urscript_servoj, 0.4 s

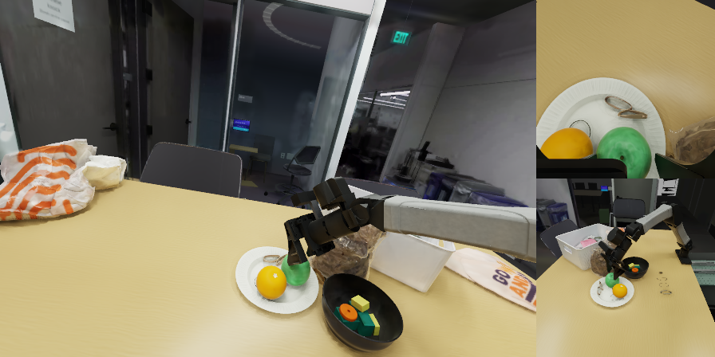R joints 34 132 113 -30 0 0, 476 323 78, 54 37 -75, 56 -83 0, 72. Camera 16 508 451, 94 -12 -33, -7 -98 17
servoj([0.5949, 2.3095, 1.9727, -0.5196, -0.0024, 0.0023])
rq_move(6)

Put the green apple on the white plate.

servoj([0.5932, 2.2885, 2.0431, -0.5985, -0.0091, -0.0056])
rq_move(1)
